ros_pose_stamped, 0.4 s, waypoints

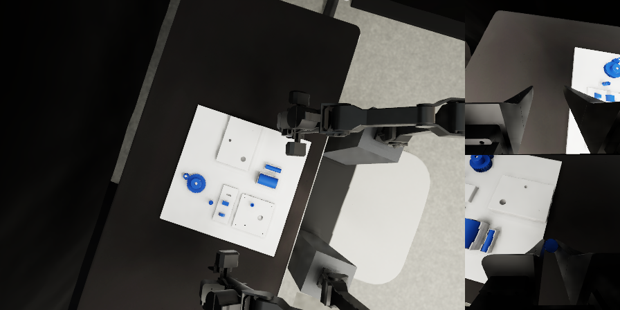R 326 -141 67, 50 16 -85, 31 -95 0, 13. L 359 347 136, 55 15 -82, 26 -97 0, 50. Camera 414 40 1196, 2 -4 -100, -93 -38 0
right_pose: {position: {x: 0.3261, y: -0.1408, z: 0.0673}, orientation: {x: -0.950, y: -0.152, z: -0.269, w: 0.042}}
right_gripper: {position: 0.0128}
left_pose: {position: {x: 0.3588, y: 0.3472, z: 0.1356}, orientation: {x: -0.946, y: -0.126, z: -0.298, w: 0.038}}
left_gripper: {position: 0.0496}

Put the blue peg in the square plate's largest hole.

right_pose: {position: {x: 0.3199, y: -0.1036, z: 0.1159}, orientation: {x: -0.944, y: -0.190, z: -0.267, w: 0.053}}
right_gripper: {position: 0.0000}
left_pose: {position: {x: 0.3587, y: 0.3472, z: 0.1354}, orientation: {x: -0.946, y: -0.125, z: -0.297, w: 0.038}}
left_gripper: {position: 0.0497}
